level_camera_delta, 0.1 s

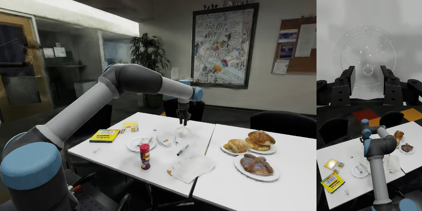R 166 449 1033, 0 100 0, 56 0 -83, 33. Camera 527, -1 29 96, 100 3 0

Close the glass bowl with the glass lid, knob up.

R499507499500500500499
